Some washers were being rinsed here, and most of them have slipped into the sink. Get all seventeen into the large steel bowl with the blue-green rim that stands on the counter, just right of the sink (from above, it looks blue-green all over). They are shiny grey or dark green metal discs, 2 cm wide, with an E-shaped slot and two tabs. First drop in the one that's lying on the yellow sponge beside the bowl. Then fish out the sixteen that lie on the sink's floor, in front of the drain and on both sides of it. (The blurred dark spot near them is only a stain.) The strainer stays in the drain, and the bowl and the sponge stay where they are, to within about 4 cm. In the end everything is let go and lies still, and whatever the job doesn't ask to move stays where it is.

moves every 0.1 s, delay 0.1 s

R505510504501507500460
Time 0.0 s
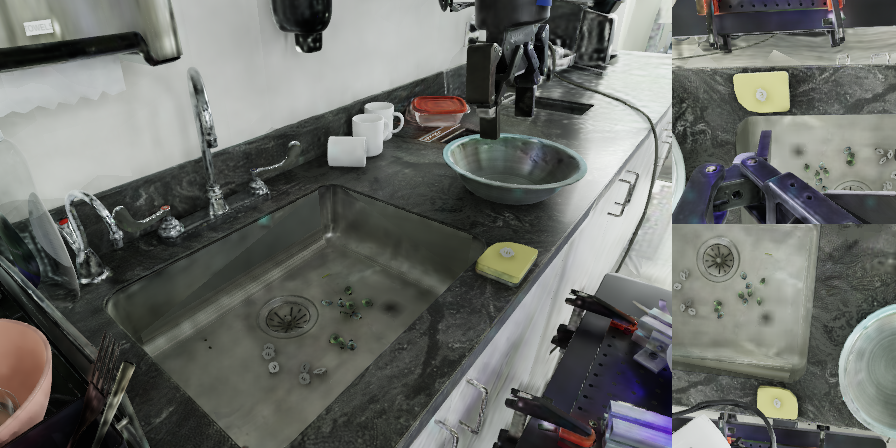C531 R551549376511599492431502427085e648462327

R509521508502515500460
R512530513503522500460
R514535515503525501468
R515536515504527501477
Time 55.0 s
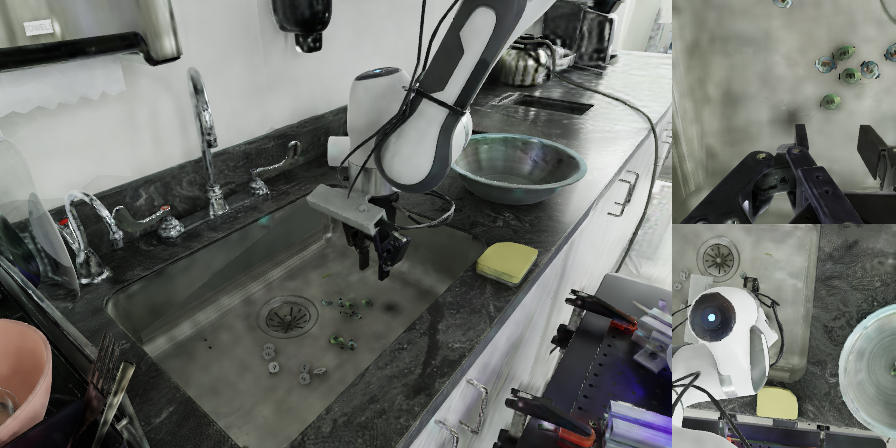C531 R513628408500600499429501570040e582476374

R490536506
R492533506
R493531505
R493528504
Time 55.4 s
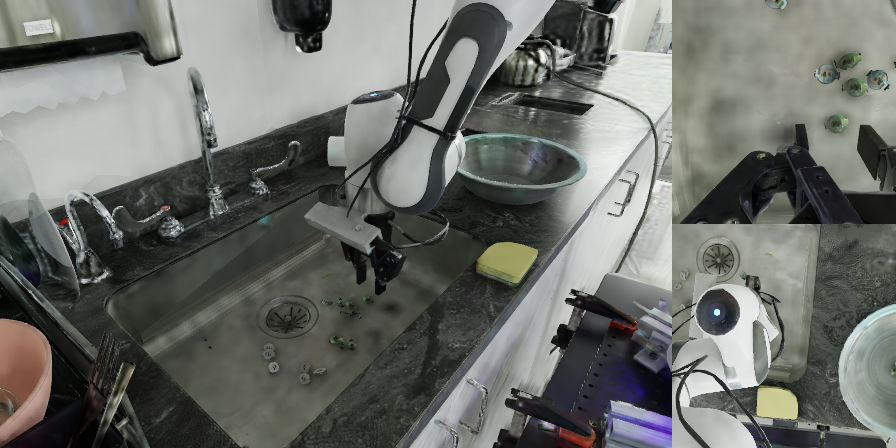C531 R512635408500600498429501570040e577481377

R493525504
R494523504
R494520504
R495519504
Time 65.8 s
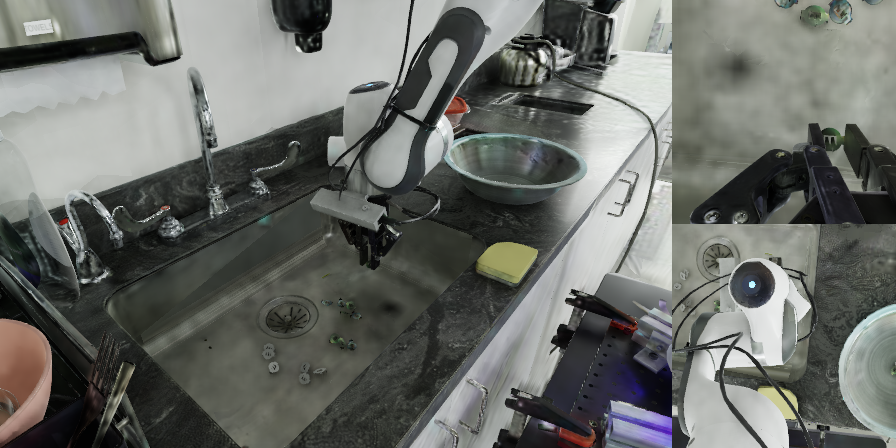C531 R513631426500600500419500559020e579482382

R529416502499489500490
R536420505499489500490
R545427509499489500490
R550433512500489500490
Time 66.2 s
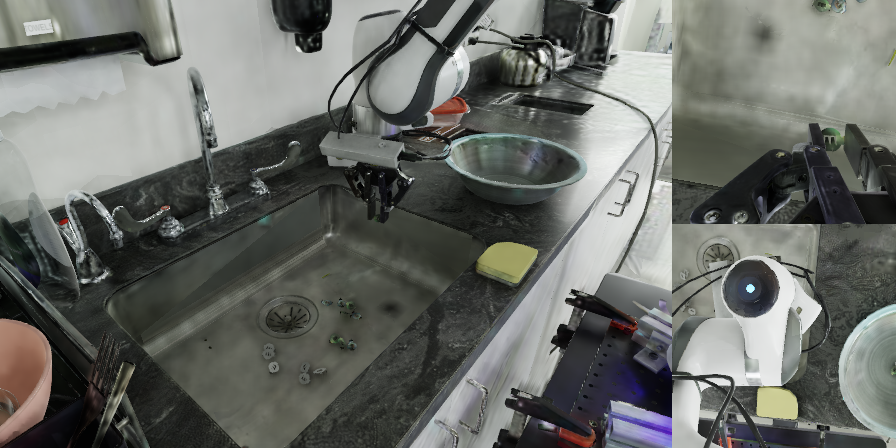C531 R518605429500600500413501550020e592469373

R558441516500489500490
R562448519500489500490
R560461519500489500490
R555472518500489501490
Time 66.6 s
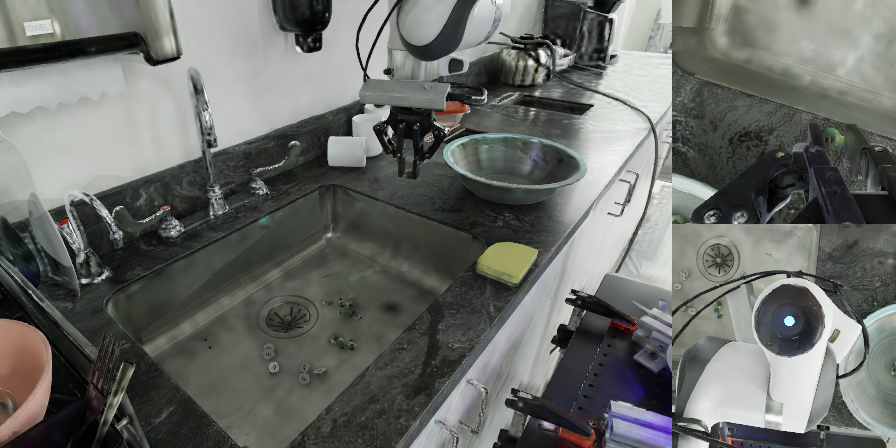C531 R536585436501600499408501539020e606461363

R550482516500489501490
R547488516500489500490
R546493517500489500490
R546496518501490500490
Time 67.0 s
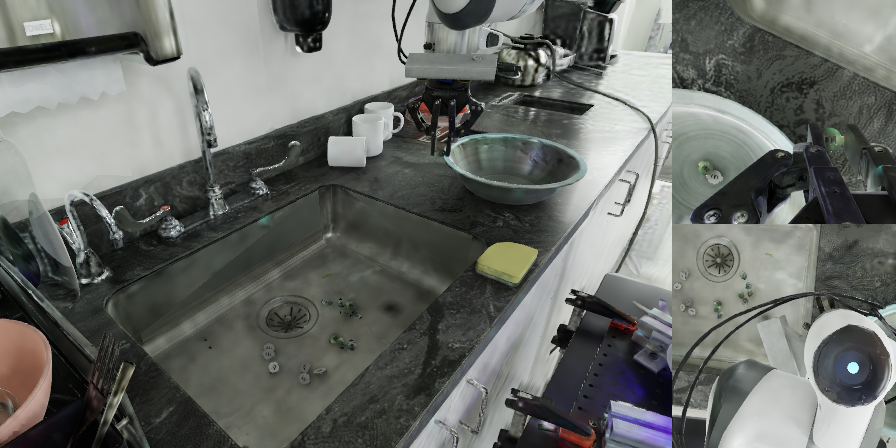C531 R548580441500600499404500529020e613459358

R547500519501490500490
R548502519501490500490
R547506519501489500490
R546510520501489500490
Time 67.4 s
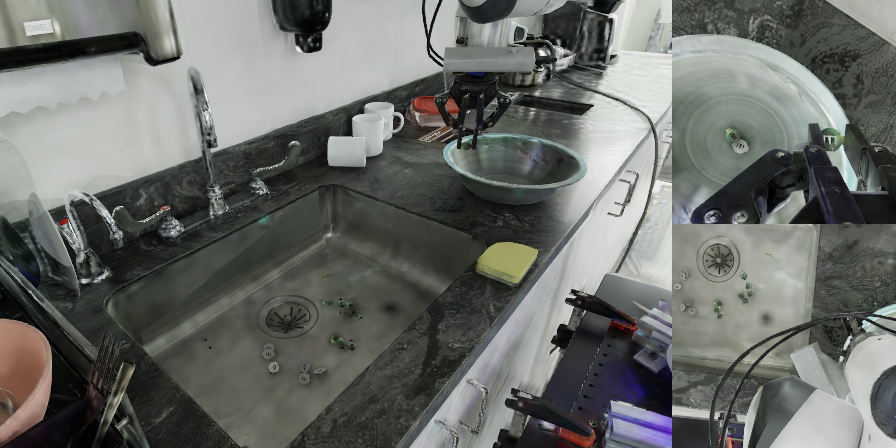C531 R561580446500600498402500519020e616458357

R545515521502489500490
R543519522502489500490
R540525522503489500490
R538531523502489499490
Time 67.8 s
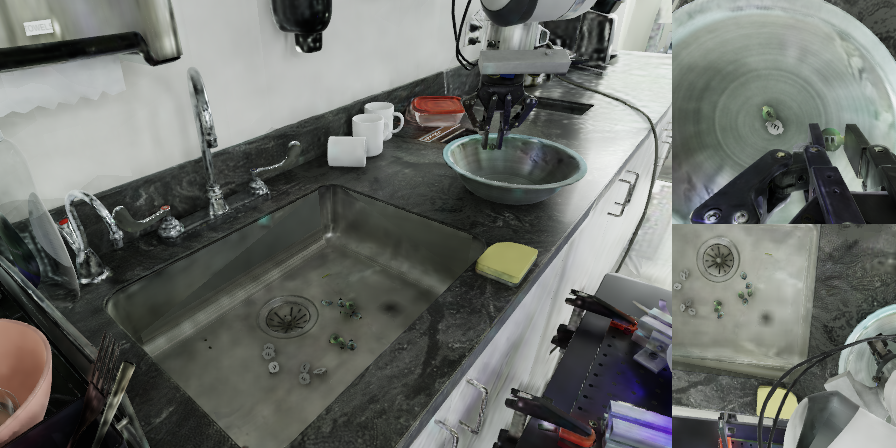C531 R574583450499600497400500509020e618458358

R526526519502492499490
R521529518502493499490
R517529517503493499490
R516530516503493500490
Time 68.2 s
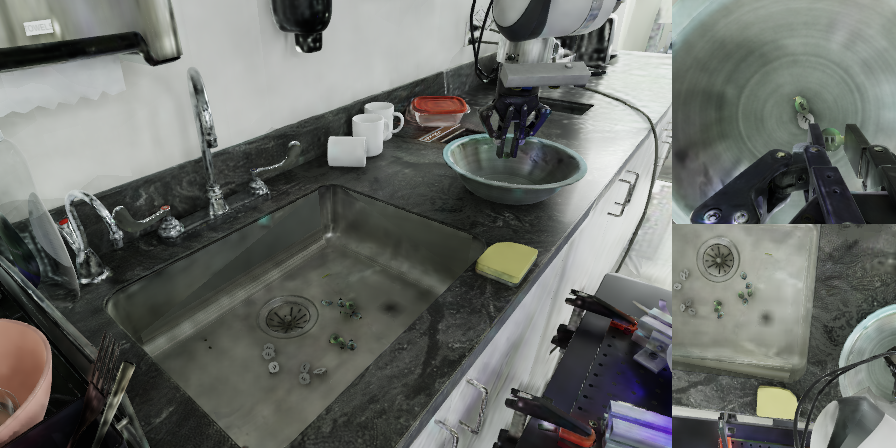C531 R583589453500600497400500500020e618459362

R513524514502495500490
R511522513502496500490
R509520513502496500490
R507519512502496500490
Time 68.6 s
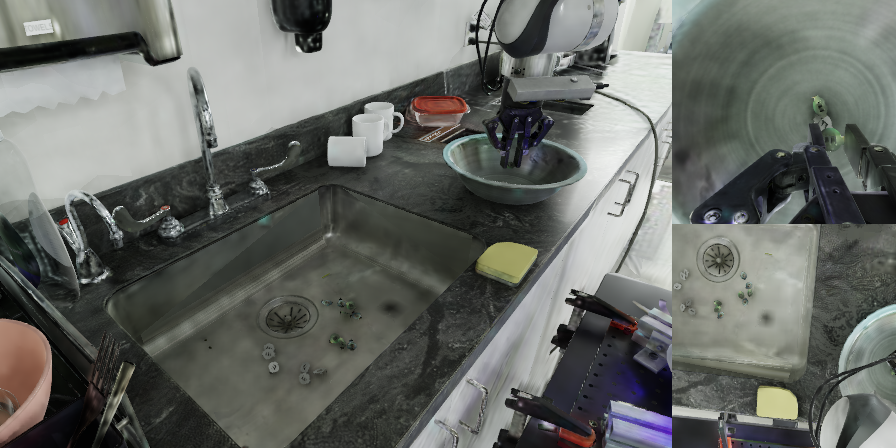C531 R586595455500600497400500495020e616460366

R507519512502497500490
R507518511502497500490
R506517511503498500490
R506516511503498500490
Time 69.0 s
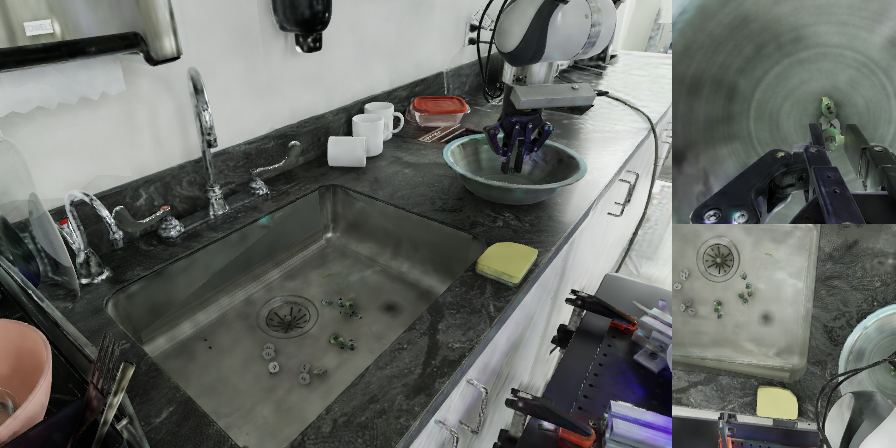C531 R587598455500600497400499491020e615461368

R506516510502498500490
R506513510
R505511510
R504508510
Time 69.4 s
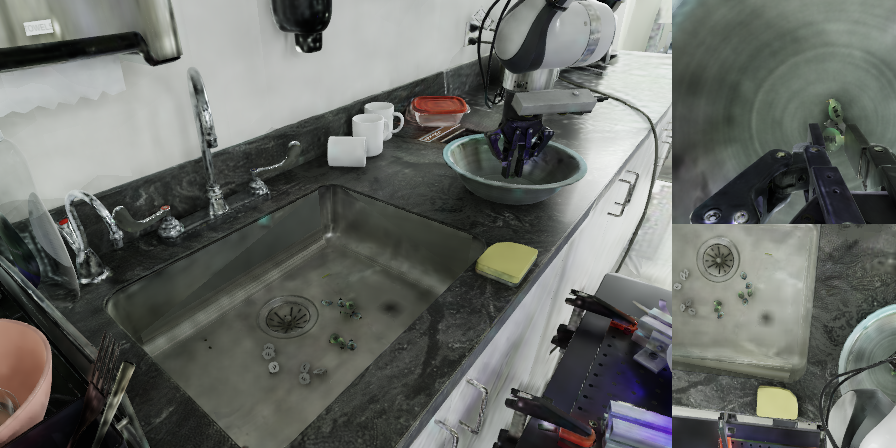C531 R588601456500600497401499490020e615462370

R503507510
R503506510
R503506510
R502506508
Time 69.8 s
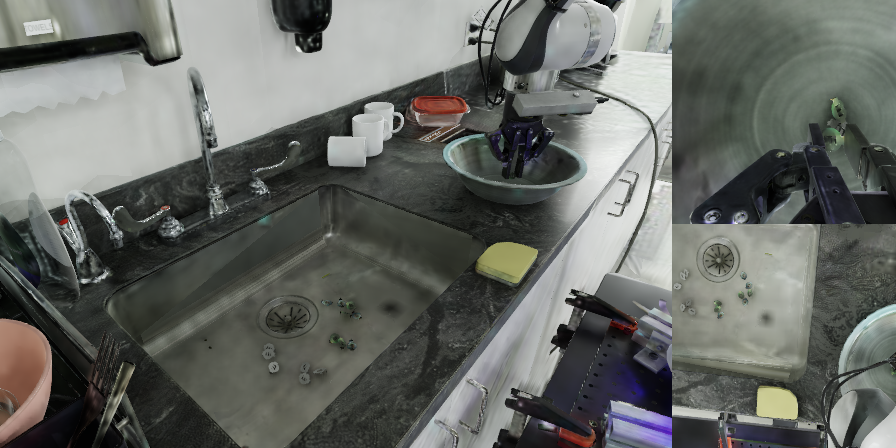C531 R588601456499600498401499489020e614462370

R501505506
R499503504
R498500503
R498499501
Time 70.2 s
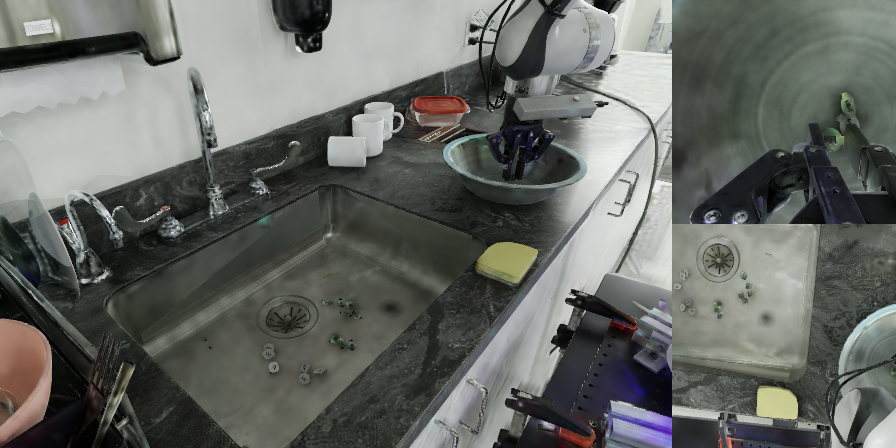C531 R589603458500600499401500490020e614463372

R499498500
hold
hold
hold
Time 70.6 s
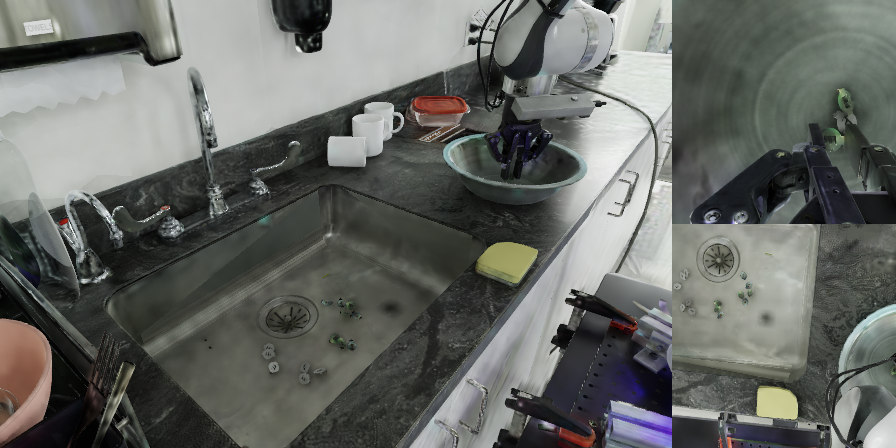C531 R589603459499600499401499489020e614463372

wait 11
R500494499500500499520
R500489499500500499520
R489469491500498499520
R478451483501496500512
